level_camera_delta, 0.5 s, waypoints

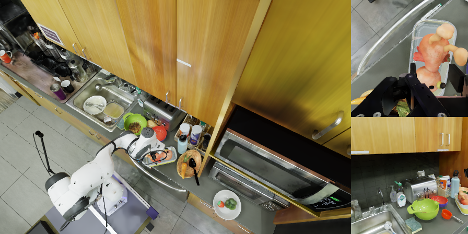R -154 1332 476, -1 100 0, -30 -1 95, 49. Camera 1566, 0 87 50, 100 0 0

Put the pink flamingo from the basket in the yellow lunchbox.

R503502501500499499499
